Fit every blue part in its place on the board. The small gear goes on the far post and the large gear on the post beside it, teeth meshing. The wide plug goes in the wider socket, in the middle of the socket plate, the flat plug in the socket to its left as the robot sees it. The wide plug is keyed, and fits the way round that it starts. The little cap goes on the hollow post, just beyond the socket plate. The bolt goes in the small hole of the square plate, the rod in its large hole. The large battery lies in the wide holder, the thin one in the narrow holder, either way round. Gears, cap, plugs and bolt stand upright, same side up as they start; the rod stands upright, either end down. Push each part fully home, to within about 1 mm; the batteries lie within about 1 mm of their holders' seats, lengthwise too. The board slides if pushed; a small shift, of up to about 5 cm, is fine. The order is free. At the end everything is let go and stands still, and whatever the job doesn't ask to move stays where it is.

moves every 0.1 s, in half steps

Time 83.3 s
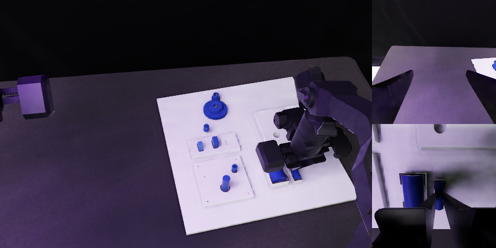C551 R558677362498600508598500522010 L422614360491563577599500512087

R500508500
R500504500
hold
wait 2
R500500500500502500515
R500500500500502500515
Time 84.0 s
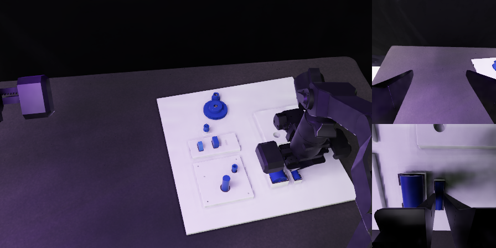C551 R558678362498600508598500521019 L422614360491563577599500512087

R500500500500500500514
hold
hold
hold
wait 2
R500490500
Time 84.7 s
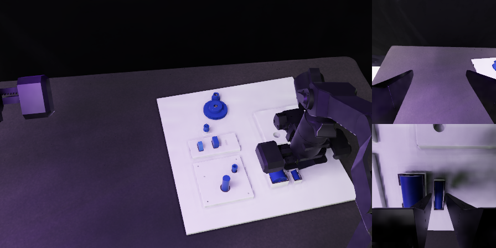C551 R558678362498600508598500521022 L422614360491563577599500512087

R500478500
R496472501
R493472505
R493474507
R493474509
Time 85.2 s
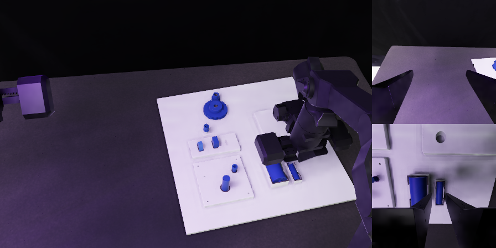C551 R557671363498600508598500522022 L422614360491563577599500512087

R490474511
R493484507
R498496500
hold
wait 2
R496480512510502501500
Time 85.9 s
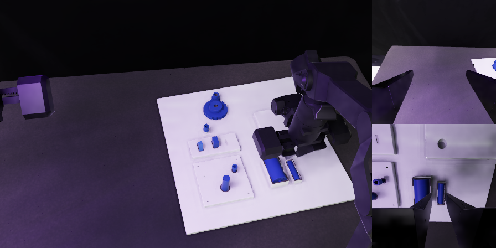C551 R556668364498600509598500522022 L422614360491563577599500512087

R487428535536506503500
R476358555566512505500
R466302554587514510500
R463278531591512517500
R469298504580508519500
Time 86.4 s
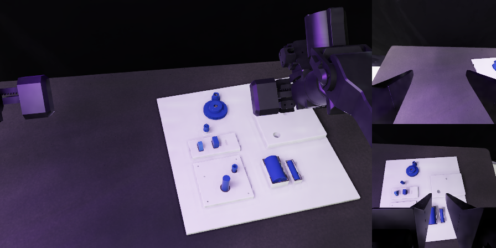C551 R549628375494576565599498511022 L422614360491563577599500512087

R481364489552504515500
R493442493521502507500
R500490498
hold
hold
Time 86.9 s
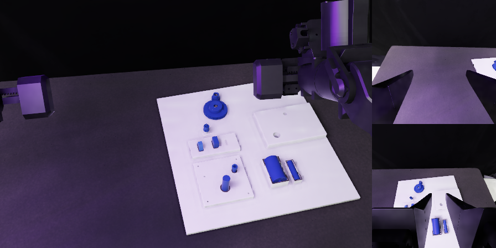C551 R548616374492564576600502510022 L422614360491563577599500512087

hold
hold
hold
hold
hold
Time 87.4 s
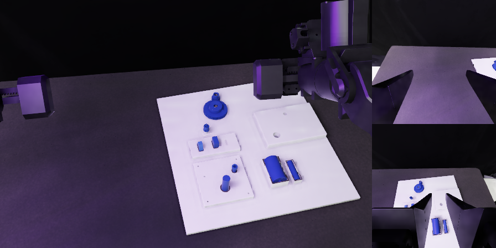C551 R548616374492564576600502509022 L422614360491563577599500512087

hold
hold
hold
hold
hold
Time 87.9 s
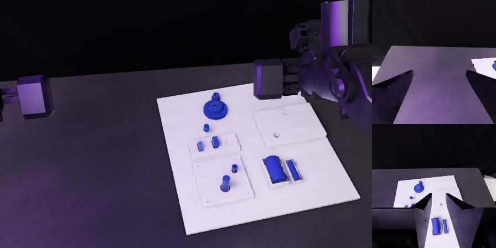C551 R548616374492564576600502509022 L422614360491563577599500512087

done
